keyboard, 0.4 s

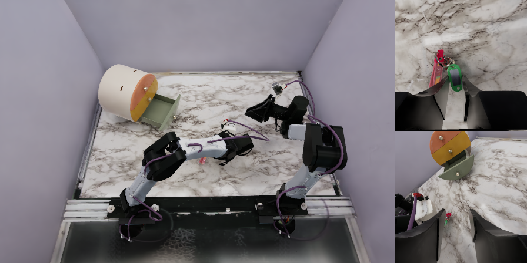R 224 771 547, -91 1 41, 35 52 78, 43. L 84 911 415, -13 80 59, 97 23 -10, 23. Camera 954, 0 87 50, 100 0 0

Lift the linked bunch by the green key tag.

L> a14 r17 w3 k2 e14 x10
